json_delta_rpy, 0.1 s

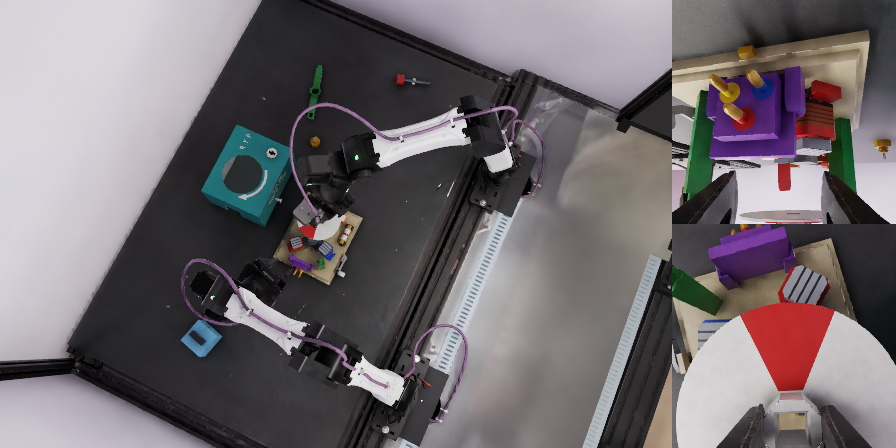R 350 18 128, 12 47 -87, 96 -28 -2, 22. L 382 167 94, -20 -68 -70, 96 -28 1, 35. Camera 192 275 1369, 9 -20 -98, -90 -43 0

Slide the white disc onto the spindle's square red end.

{"right": {"position": {"x": -1.1, "y": 3.9, "z": -2.0}, "rotation": {"roll": -0.1, "pitch": 0.0, "yaw": 0.3}, "grip": 0.00}}
